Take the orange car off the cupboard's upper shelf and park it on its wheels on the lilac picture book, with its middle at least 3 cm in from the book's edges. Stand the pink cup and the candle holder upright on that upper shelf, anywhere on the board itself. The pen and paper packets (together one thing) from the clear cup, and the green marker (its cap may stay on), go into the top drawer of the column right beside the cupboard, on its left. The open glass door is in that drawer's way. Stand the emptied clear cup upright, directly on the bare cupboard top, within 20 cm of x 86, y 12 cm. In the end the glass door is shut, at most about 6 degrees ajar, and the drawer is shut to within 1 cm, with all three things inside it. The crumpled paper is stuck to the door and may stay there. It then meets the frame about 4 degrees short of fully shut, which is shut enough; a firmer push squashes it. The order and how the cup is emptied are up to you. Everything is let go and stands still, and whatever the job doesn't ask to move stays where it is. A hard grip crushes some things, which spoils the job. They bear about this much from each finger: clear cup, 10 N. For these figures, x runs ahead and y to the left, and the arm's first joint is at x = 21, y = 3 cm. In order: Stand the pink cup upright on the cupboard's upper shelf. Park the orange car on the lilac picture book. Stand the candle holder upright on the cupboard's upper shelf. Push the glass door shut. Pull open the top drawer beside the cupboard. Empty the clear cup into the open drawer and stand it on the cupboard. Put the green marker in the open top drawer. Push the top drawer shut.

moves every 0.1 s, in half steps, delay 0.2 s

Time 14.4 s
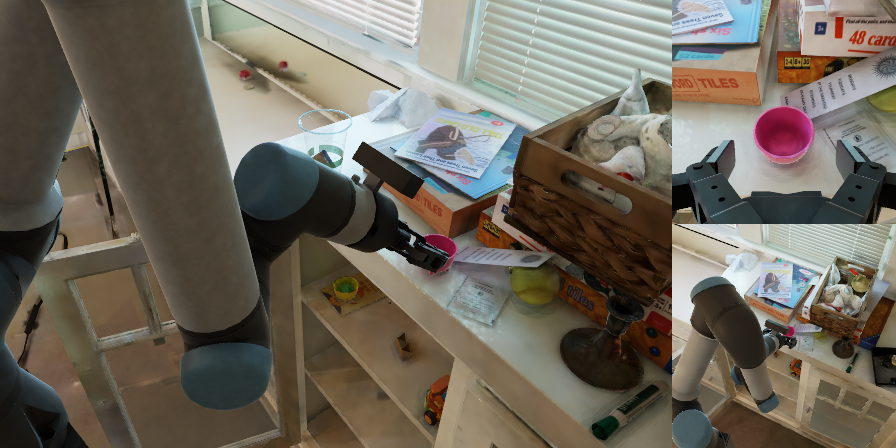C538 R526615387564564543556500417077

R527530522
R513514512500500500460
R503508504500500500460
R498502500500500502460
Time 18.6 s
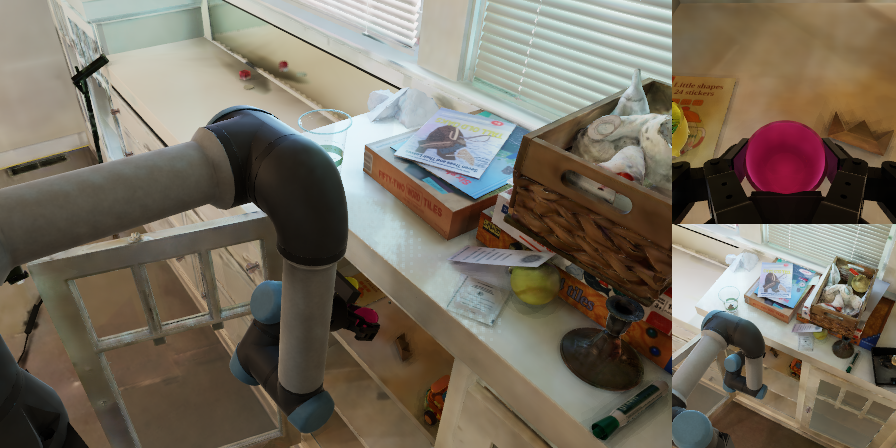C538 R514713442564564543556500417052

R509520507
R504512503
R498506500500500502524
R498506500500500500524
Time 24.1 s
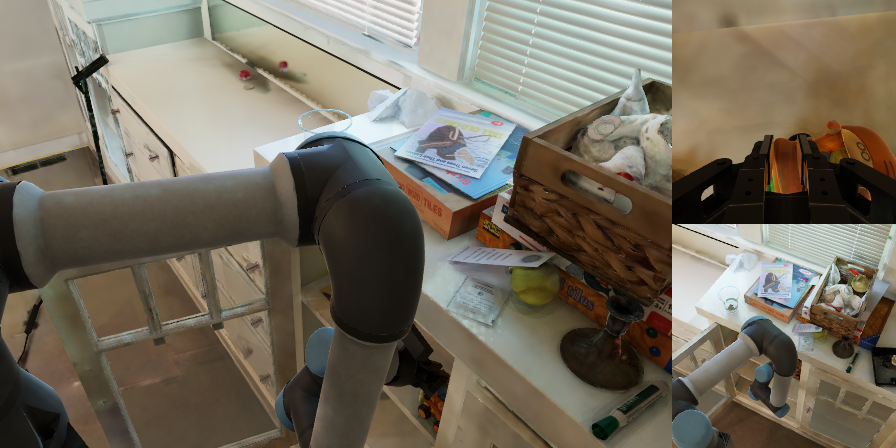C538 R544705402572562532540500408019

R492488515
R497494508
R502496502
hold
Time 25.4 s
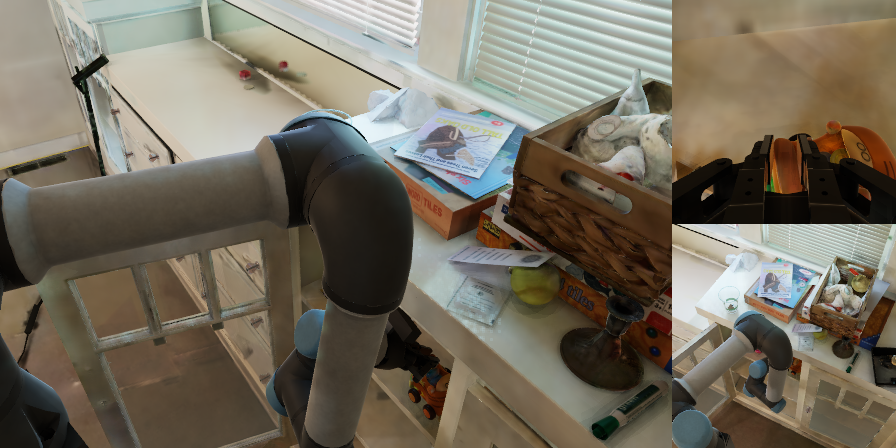C538 R539702407572562532540500408019

R377484471497498510490
R370478473494500511490
R369456485492498515490
R371438497490498515490
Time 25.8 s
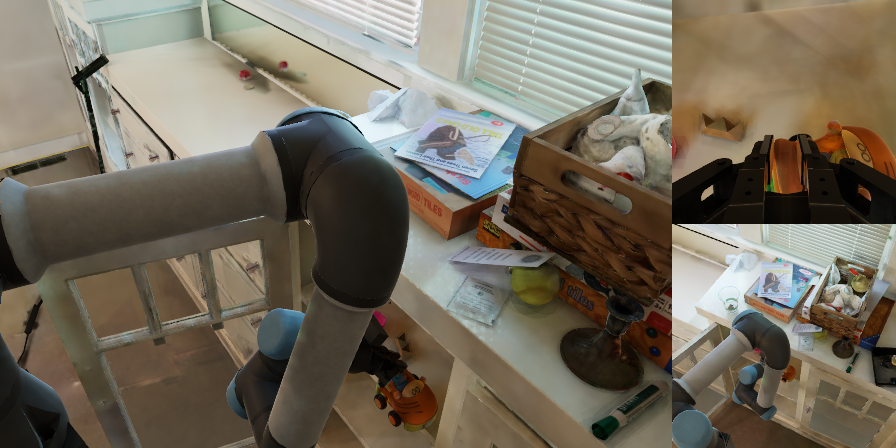C538 R521700402568566531541500409019

R381412516490498515490
R388400525490500517490
R401382529490500517490
R408376526490498515490
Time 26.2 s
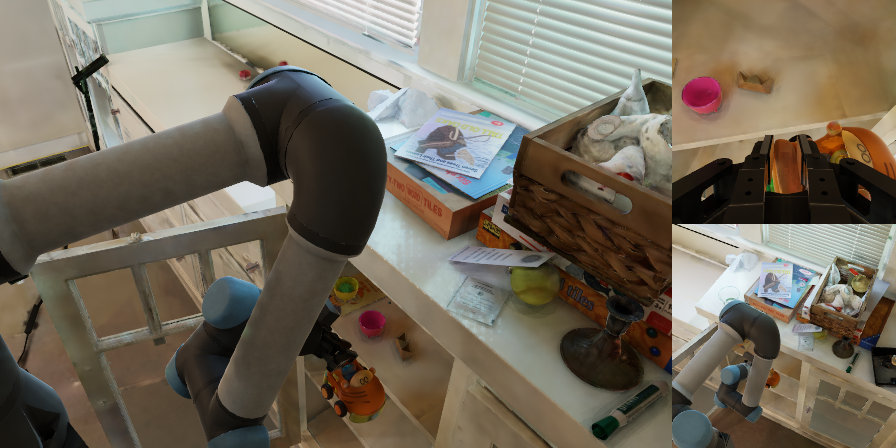C538 R498688402561575527542499409019

R426366522492498511490
R439360518493498509490
R464350511495498507490
R477348507
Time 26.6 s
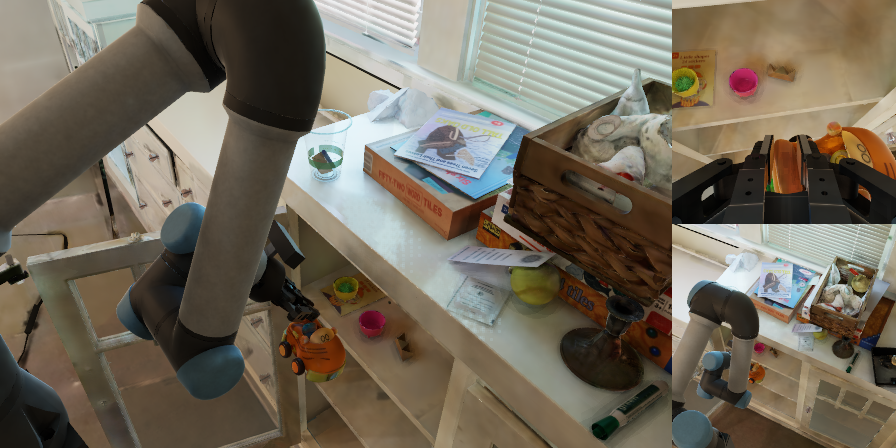C538 R482665407554581523543497410019

R492344503
R496346501
R504344501502498500490
R505346505
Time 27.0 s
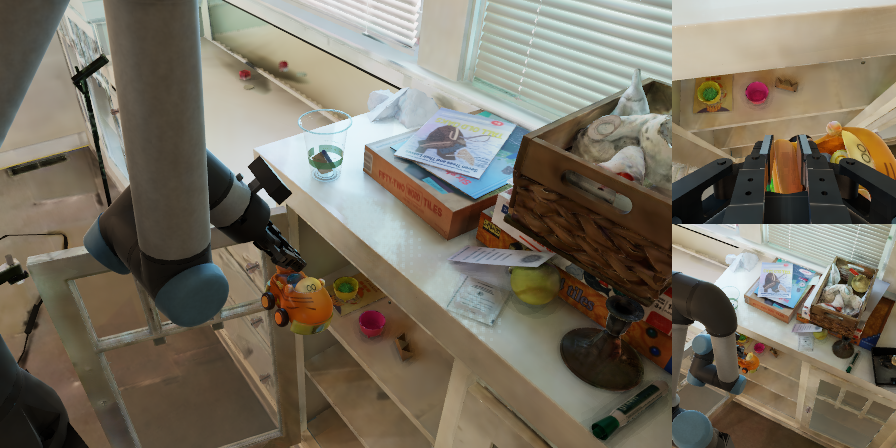C538 R478637408551583522544497410019

R522350517502496498490
R536356531505496495490
R563378555507496491490
R580396569510498489490
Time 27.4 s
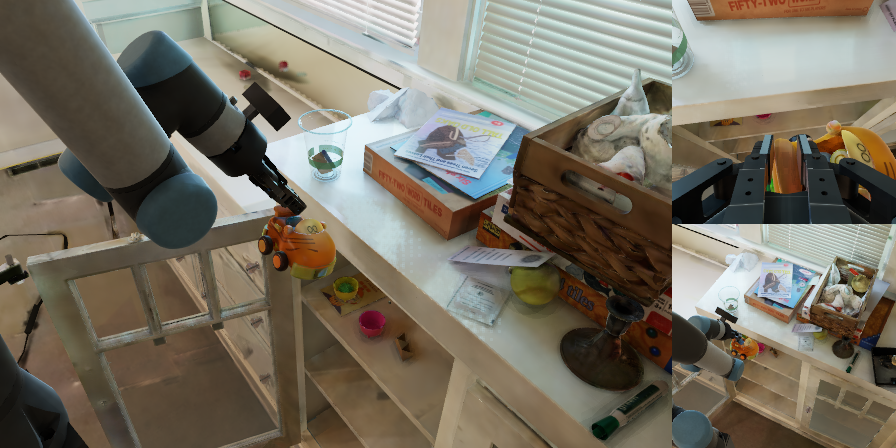C538 R480609410551583524545498411019

R598430586510498487490
R605448593510496487490
R608472597510496485490
R610478599510496485490
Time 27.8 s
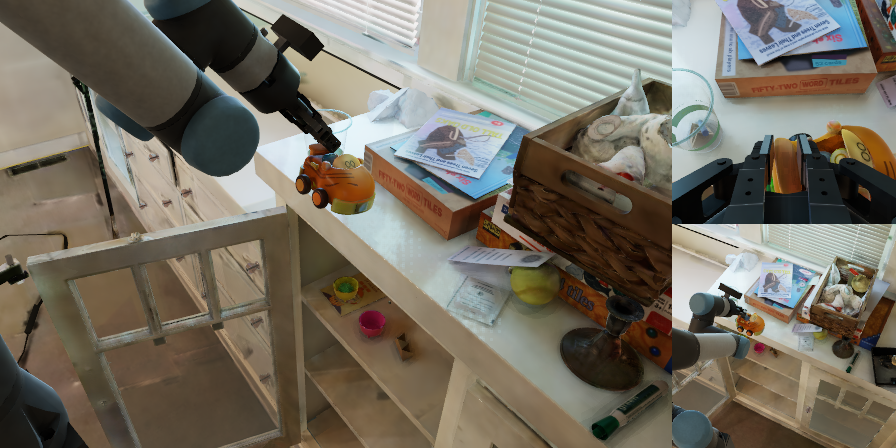C538 R495591423556577529547499412019

R610486599510498485490
R610484599510496485490
R608488597510496485490
R606492595510496487490
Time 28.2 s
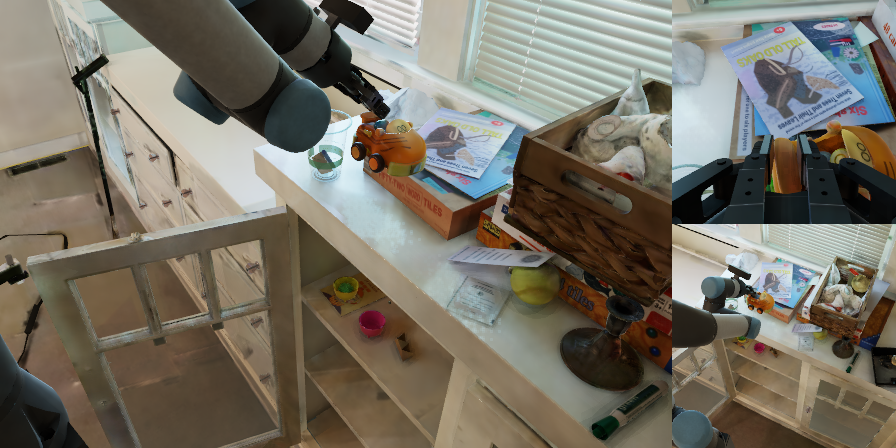C538 R514587440563570535548501413019

R598506586507498491490
R589518576505500495490
R578532565
R573538560
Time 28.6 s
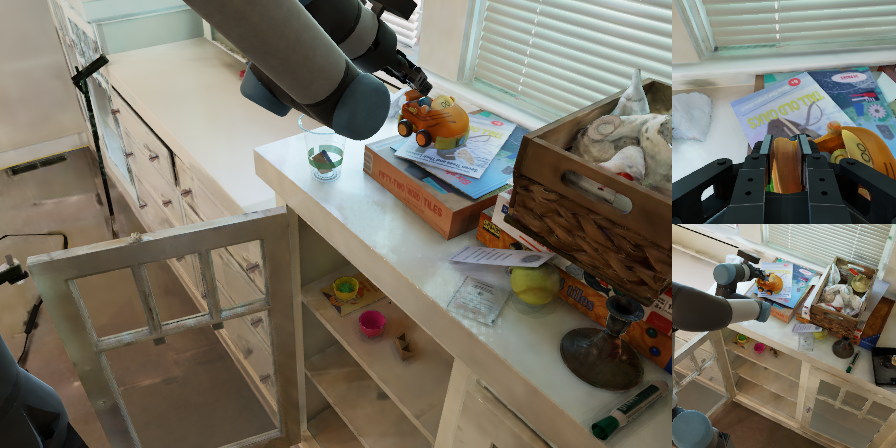C538 R533585457567563540550502413019

R549544541
R531546526
R511532510
R507516505
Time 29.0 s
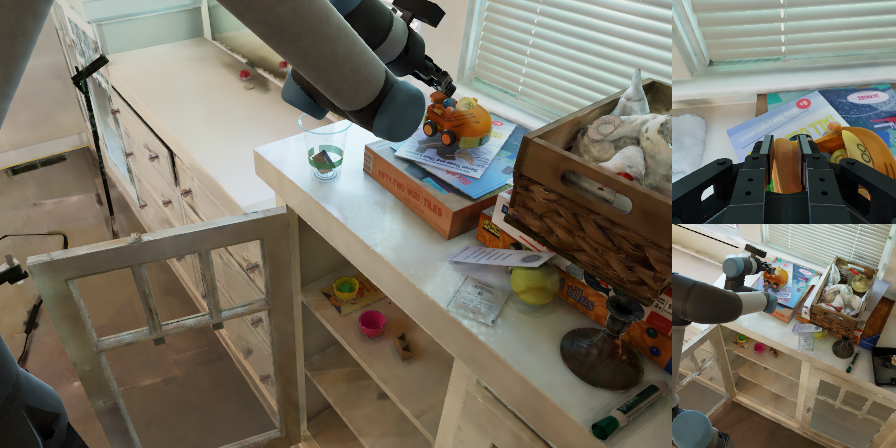C538 R544591466568562540550502413019

R502504500500498500524
R502504500500498500524
R502504500500500500524
R502504500500502500515
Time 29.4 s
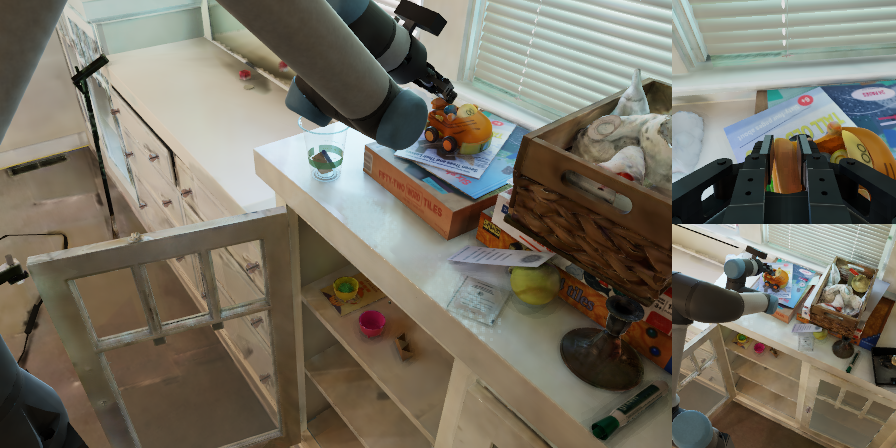C538 R545594467567562541550502414023

hold
hold
hold
hold
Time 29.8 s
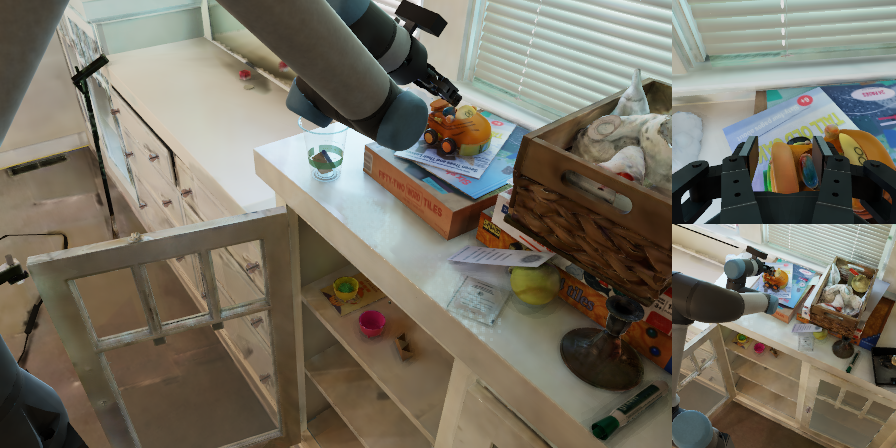C538 R545594467567562540550502413042

hold
R487490492
R476478485
R453458457500498500517
R440448438500498500517
R437456401498498500516
R447470380
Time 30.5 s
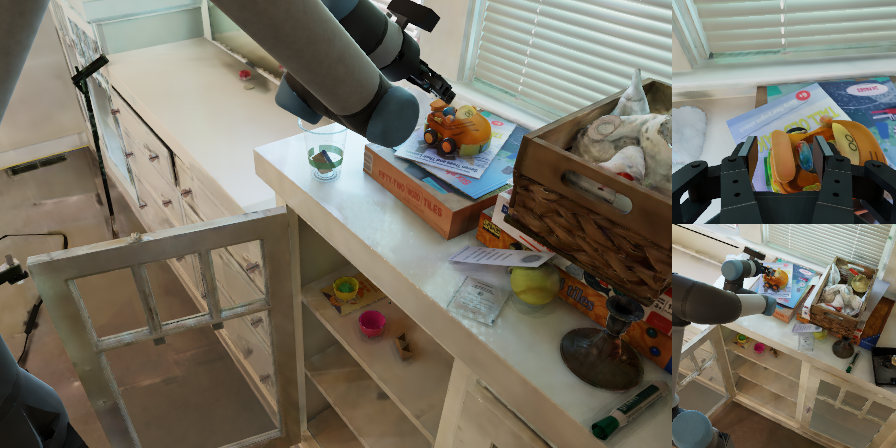C538 R540591462567562541550502414050

R458486359
R463492356500498500500
R467498352
R467498352498496502500
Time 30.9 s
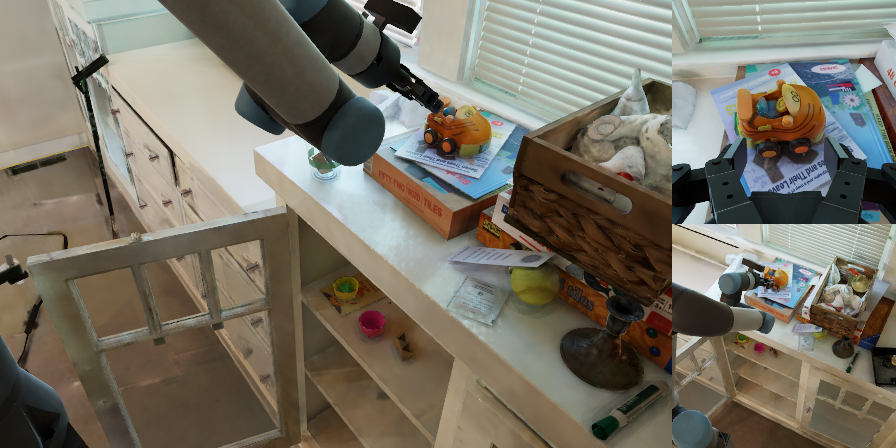C538 R530586441567563540551501414059

R471498353
R475500351
R492504352501498496500
R504506351503498494500
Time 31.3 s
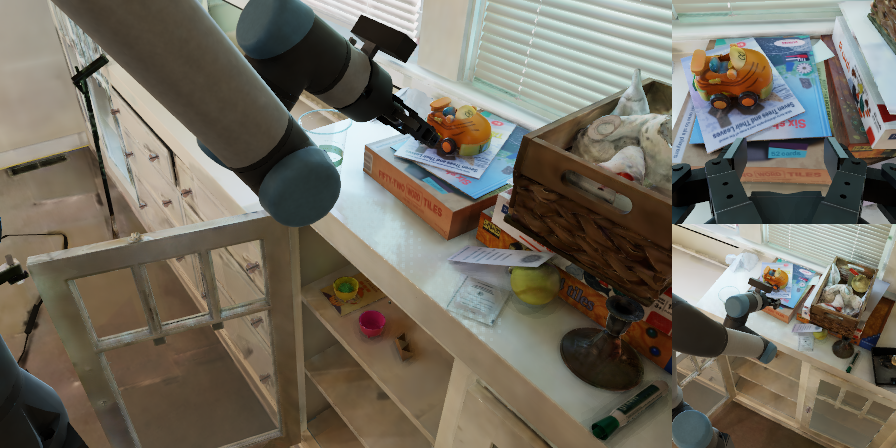C538 R525587414565564541553501415059

R523510356503498490500
R533514357505498491500
R552518364506498489500
R564522367508498489500
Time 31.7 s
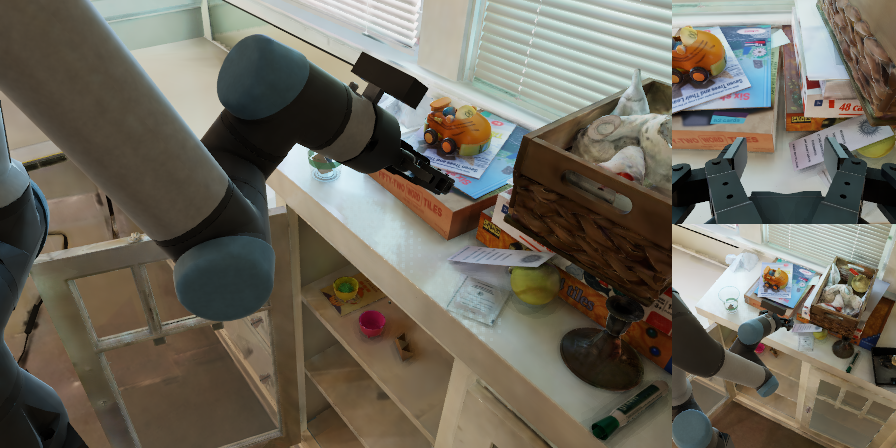C538 R526589388567561543554500416059

R577526375510498487500
R581528378510498485500
R587526380510498485500
R587526380508498485500
